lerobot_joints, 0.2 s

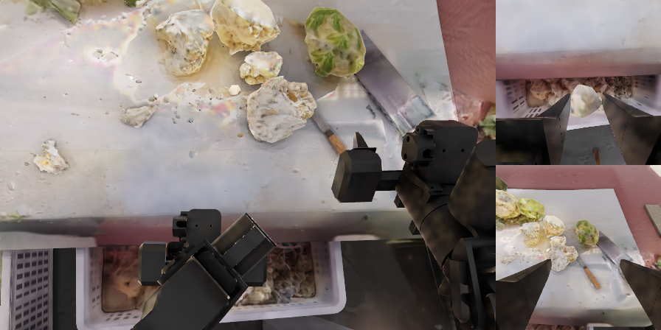R joints 0 68 74 -44 0 0, 351 -229 296, 79 0 -62, 0 -100 1, 86. L joints -50 93 60 -44 -9 -46, 227 1 62, 25 -7 -97, -5 -100 6, 37. Camera 204 31 779, 23 -15 -96, -5 -99 14
{"right_j1.pos": 0.5, "right_j2.pos": 68.5, "right_j3.pos": 74.1, "right_j4.pos": -43.6, "right_j5.pos": 0.5, "right_j6.pos": -0.3, "right_grip.pos": 100, "left_j1.pos": -49.8, "left_j2.pos": 92.7, "left_j3.pos": 59.7, "left_j4.pos": -44.4, "left_j5.pos": -8.5, "left_j6.pos": -46.2, "left_grip.pos": 43}

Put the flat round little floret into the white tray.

{"right_j1.pos": 0.5, "right_j2.pos": 68.5, "right_j3.pos": 74.1, "right_j4.pos": -43.6, "right_j5.pos": 0.5, "right_j6.pos": -0.3, "right_grip.pos": 100, "left_j1.pos": -52.8, "left_j2.pos": 97.0, "left_j3.pos": 57.8, "left_j4.pos": -39.1, "left_j5.pos": -9.0, "left_j6.pos": -49.1, "left_grip.pos": 37}
